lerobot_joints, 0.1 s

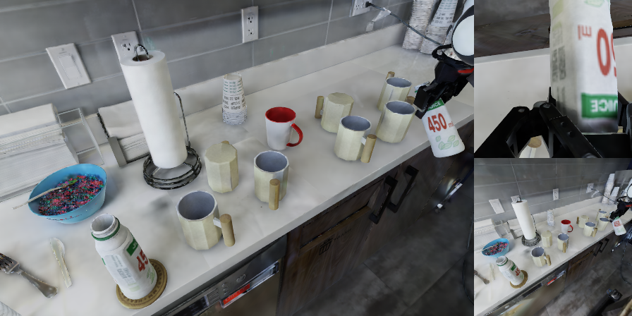R joints -11 -7 -15 -138 -8 142 -11, 466 -241 130, 14 -14 -98, 17 98 -11, 55. Camera 187 505 521, 67 -36 -65, -51 -86 -5
{"j1.pos": -11.4, "j2.pos": -7.1, "j3.pos": -14.8, "j4.pos": -137.9, "j5.pos": -8.1, "j6.pos": 141.5, "j7.pos": -11.5, "grip.pos": 63}

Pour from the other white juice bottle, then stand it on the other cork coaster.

{"j1.pos": -11.1, "j2.pos": 0.2, "j3.pos": -13.3, "j4.pos": -127.6, "j5.pos": -10.4, "j6.pos": 126.7, "j7.pos": -7.9, "grip.pos": 17}
